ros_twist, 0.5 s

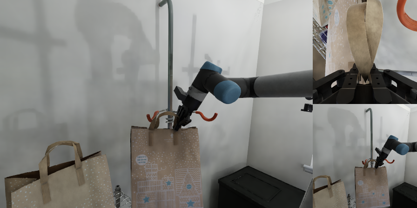R 544 -2 359, 44 17 -88, 77 -58 27, 10. Camera 44 609 596, 71 -68 -17, -69 -72 1

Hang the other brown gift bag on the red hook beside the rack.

twist: {linear: {x: 0.081, y: 0.082, z: -0.011}, angular: {x: 0.03, y: -0.03, z: -0.57}}
gripper: {position: 0.000}
